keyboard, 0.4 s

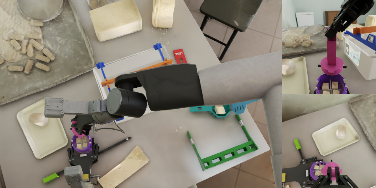R -194 806 190, -61 79 0, 0 -1 100, 8. L -193 936 149, -14 31 94, 99 0 14, 60. Camera 968, 0 94 33, 100 0 0

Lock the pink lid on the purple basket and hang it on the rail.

R> r2 s18 q4 x8 L> x6
